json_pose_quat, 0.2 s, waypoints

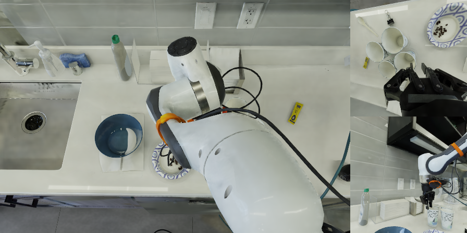R 576 27 133, -1 -23 -97, -1 97 -23, 32. Camera 204 112 852, 45 1 -89, 2 -100 -1
{"arm": {"position": [0.576, 0.027, 0.133], "rotation": [0.006, 0.002, -0.993, 0.118], "gripper": 0.032}}

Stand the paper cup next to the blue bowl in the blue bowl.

{"arm": {"position": [0.577, 0.019, 0.104], "rotation": [0.006, 0.003, -0.993, 0.122]}}
